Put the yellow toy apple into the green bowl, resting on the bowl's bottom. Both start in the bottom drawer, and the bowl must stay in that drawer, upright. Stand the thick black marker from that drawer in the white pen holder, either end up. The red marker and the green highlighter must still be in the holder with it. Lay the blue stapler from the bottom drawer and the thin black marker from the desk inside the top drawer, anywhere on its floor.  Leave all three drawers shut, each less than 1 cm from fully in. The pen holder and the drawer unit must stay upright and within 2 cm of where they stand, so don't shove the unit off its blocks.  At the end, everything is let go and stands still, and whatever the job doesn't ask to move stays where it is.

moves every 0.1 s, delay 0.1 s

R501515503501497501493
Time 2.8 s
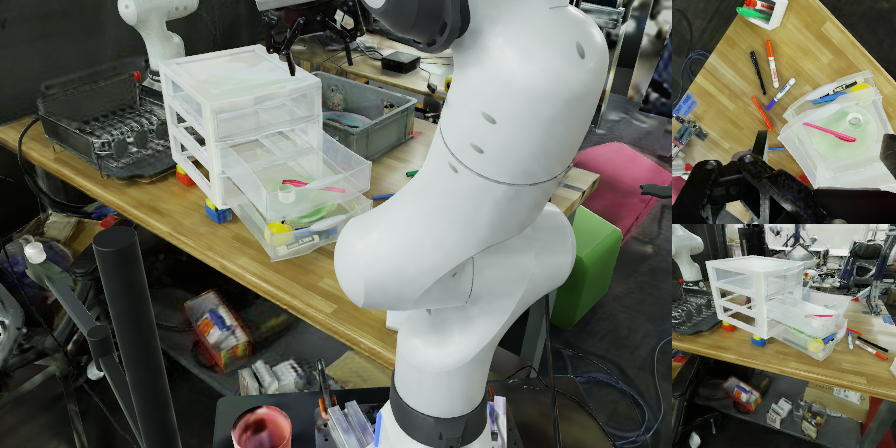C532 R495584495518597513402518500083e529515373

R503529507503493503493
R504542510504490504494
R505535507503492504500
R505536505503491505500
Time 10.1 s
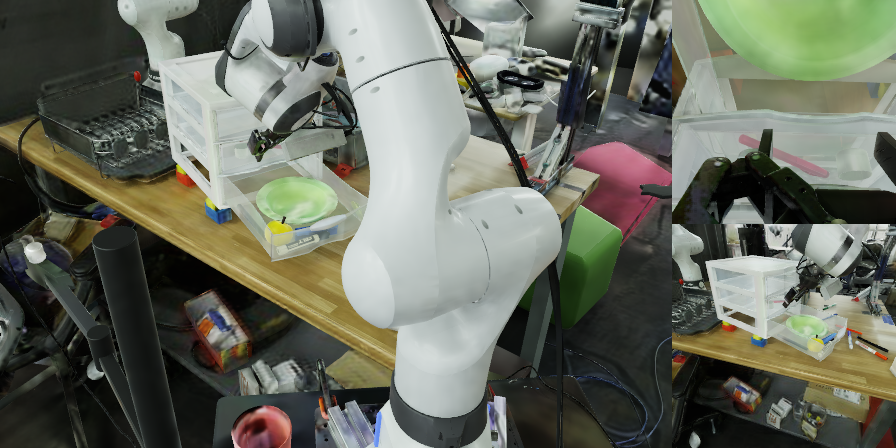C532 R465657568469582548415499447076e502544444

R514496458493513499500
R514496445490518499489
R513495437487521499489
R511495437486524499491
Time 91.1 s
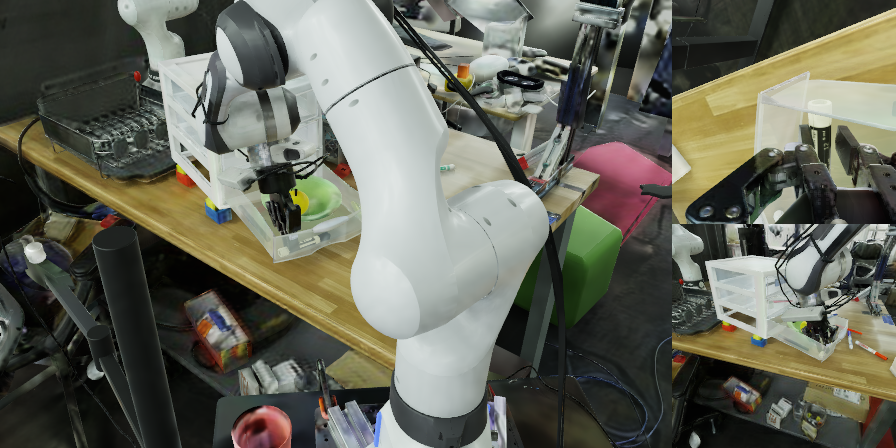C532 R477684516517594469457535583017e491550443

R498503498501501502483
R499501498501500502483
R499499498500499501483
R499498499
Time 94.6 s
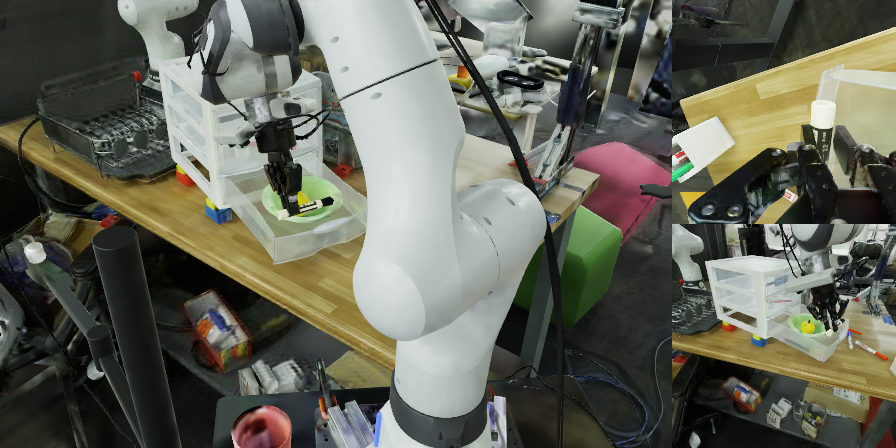C532 R479657511519591463452541577017e497538435

R516468493481480502490
R516470493481480502490
R515476492481480502490
R515482492480480502490
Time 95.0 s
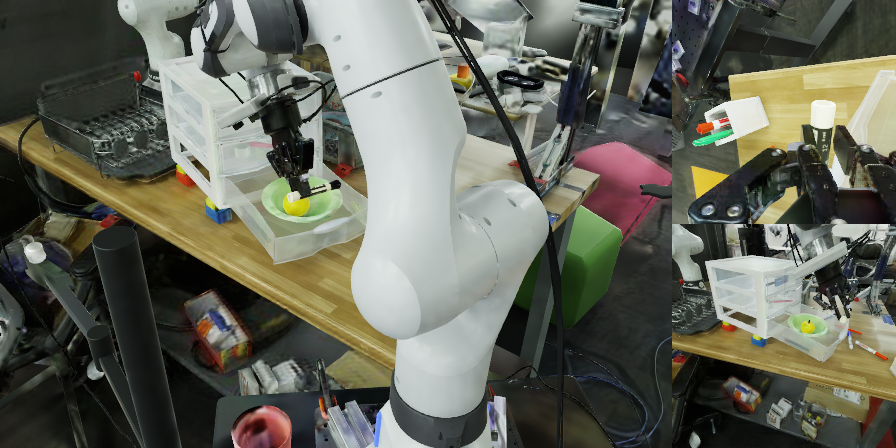C532 R485645507527583451440554558017e498539436

R516488492480479502490
R516492492480479502490
R517495492480479502490
R518497491479480503490
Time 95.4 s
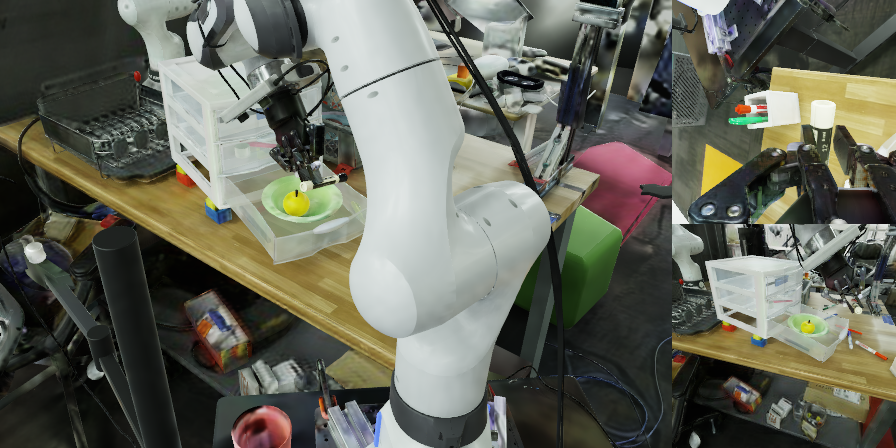C532 R491638502538572442431564534017e498541438

R519499490479480503490
R520501490479480503490
R520503489479480503490
R520505488479480503490
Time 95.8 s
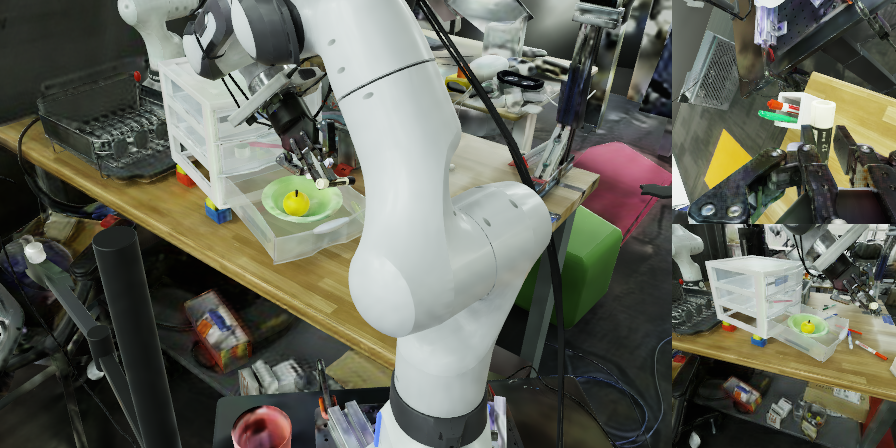C532 R497636498548561437427568511017e497543440

R520506487479480503490
R522508486479480503490
R523508483479480503490
R524508482478480503490
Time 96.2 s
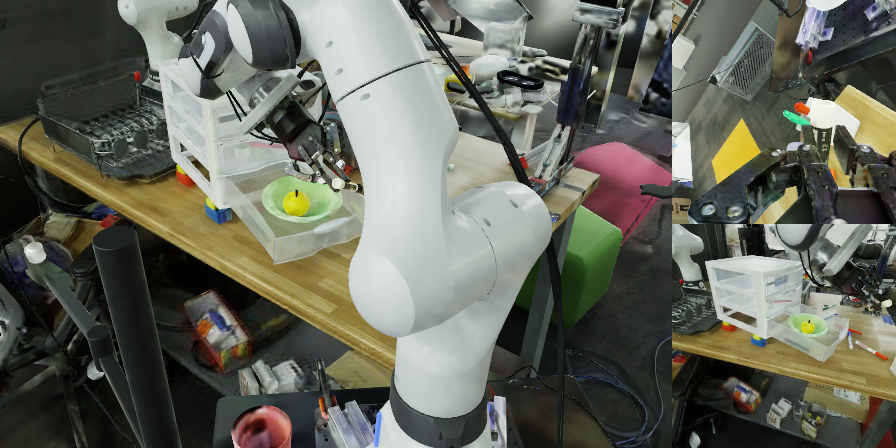C532 R505635494562547437429567480017e495545441

R524508480478480503490
R524507479478480503490
R524506478478480503490
R524504477478479504490
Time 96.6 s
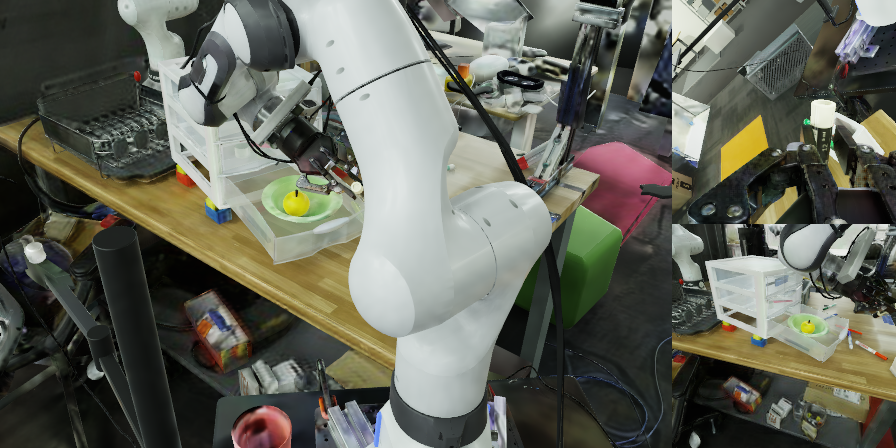C532 R512636490573534441435561454017e494545440

R524503476478479504490
R524502476479479505490
R524503476479479505490
R525505477480479506490
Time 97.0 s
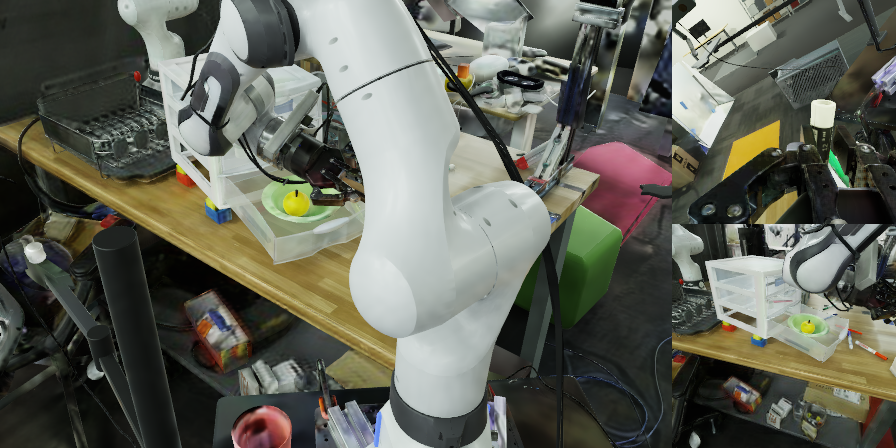C532 R518635486583522448445551434017e494543438

R526506477479479506490
R526506477479479506490
R526507476479479506490
R526507476479479506490
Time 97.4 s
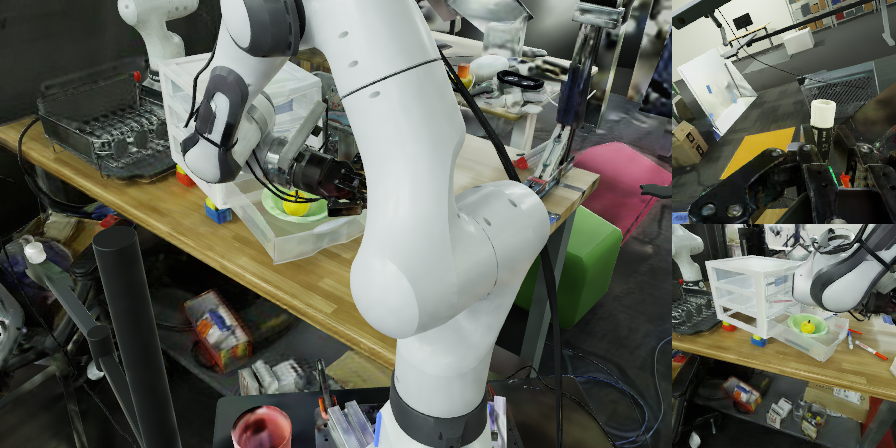C532 R526635480592512462461534415017e495539434

R523512478479479506490
R520516480479479507490
R514516484484484507490e513484488
R508519488487487506490e510490493
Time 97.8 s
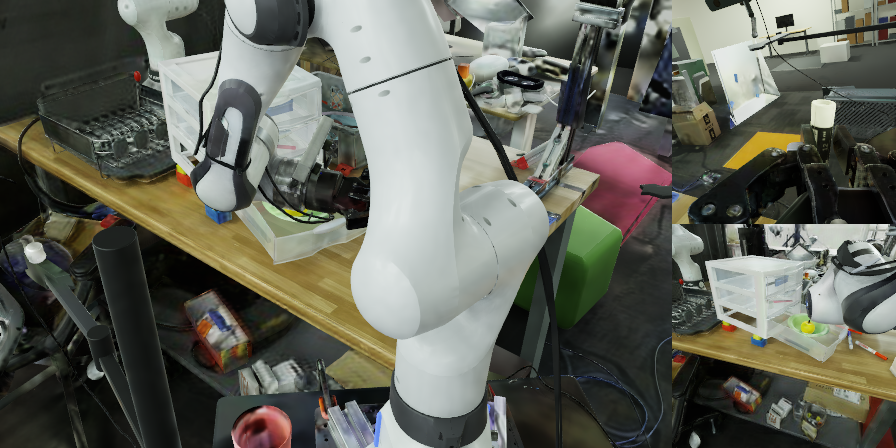C532 R532636476597506477477517404017e496535430

R505520492489490506490
R504522495490492506490
R504521496491494506490
R503521497492495506490
